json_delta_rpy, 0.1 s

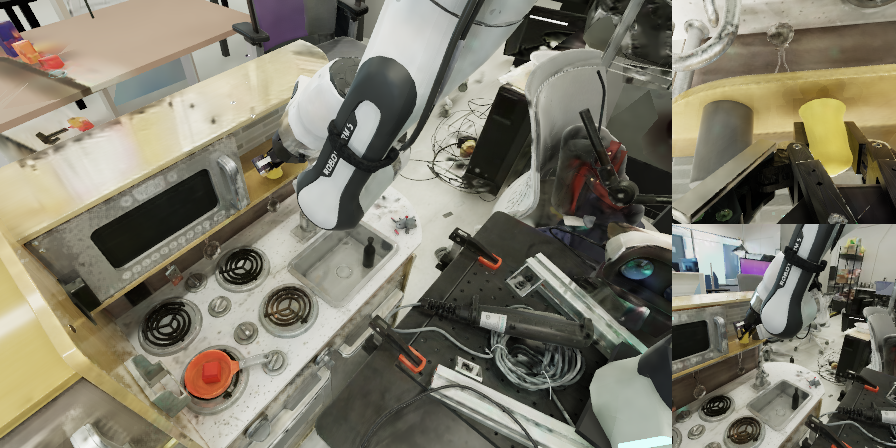R 701 67 282, 65 -2 -76, 4 100 1, 32. Camera 204 388 755, 46 -47 -75, -71 -70 0

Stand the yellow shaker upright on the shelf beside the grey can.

{"arm": {"position": {"x": 1.6, "y": 0.2, "z": -2.0}, "grip": 0.00}}
